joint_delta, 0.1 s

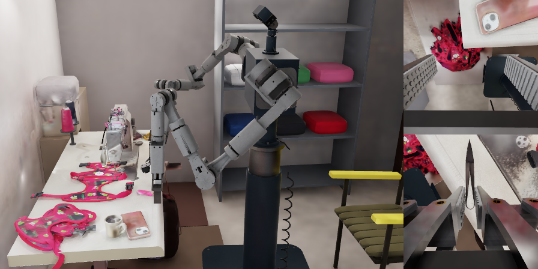R joints -67 60 67 -109 56 77 -12, 488 -219 68, 22 36 -91, 89 -46 3, 12. L joints 43 92 -100 -108 -21 149 -28, 430 437 178, 3 -1 -100, 1 -100 1, 81. Torso joints 103. Base. Camera 330 1684 846, -3 -94 -34, -100 3 0

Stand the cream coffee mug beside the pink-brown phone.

R503503500508501502486495 B500500500
